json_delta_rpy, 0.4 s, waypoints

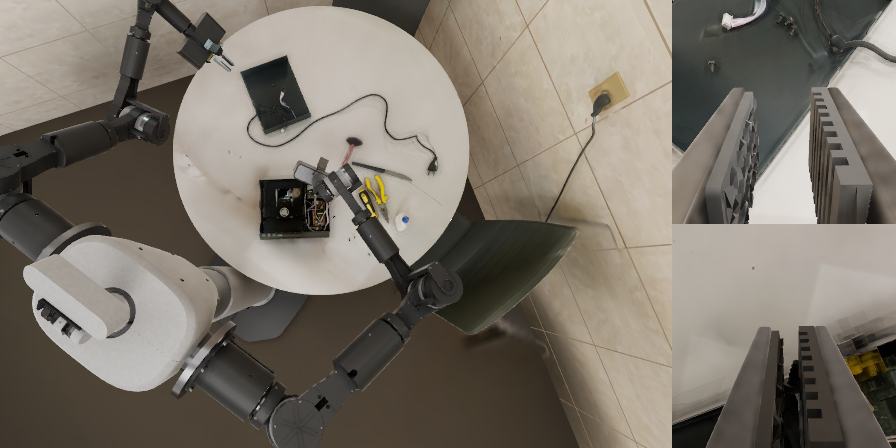R 516 -55 105, 27 35 -90, 24 -93 -29, 5. L 629 368 139, 5 -71 -71, -100 -7 -1, 15. Camera 298 -293 1338, 10 7 -99, 58 -81 0

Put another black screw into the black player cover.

{"right": {"position": {"x": 90.4, "y": 120.8, "z": 32.5}, "rotation": {"roll": 6.6, "pitch": -15.8, "yaw": 9.0}, "grip": 0.00}, "left": {"position": {"x": 0.6, "y": -0.8, "z": 0.1}, "rotation": {"roll": -0.1, "pitch": -0.1, "yaw": -0.2}}}
